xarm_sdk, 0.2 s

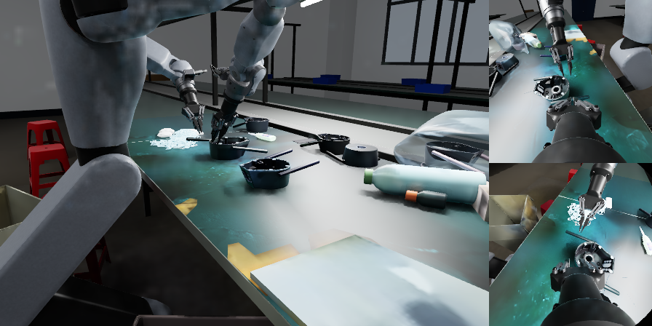R 387 155 83, -11 53 -84, 94 33 8, 31. L 376 276 87, -3 -70 -71, -100 9 -4, 7. Camera -115 -945 343, 47 84 -28, 87 -49 0
right.set_servo_cartesian([386.5, 155.1, 83.5, 174.3, -32.0, 112.2])
right.set_gripper_position(297)
left.set_servo_cartesian([375.9, 276.1, 87.4, -176.7, -44.4, -97.3])
left.set_gripper_position(64)

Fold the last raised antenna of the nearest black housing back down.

right.set_servo_cartesian([388.8, 155.7, 85.3, 174.0, -32.1, 112.2])
right.set_gripper_position(300)
left.set_servo_cartesian([372.1, 299.4, 52.3, -179.4, -47.9, -95.0])
left.set_gripper_position(0)
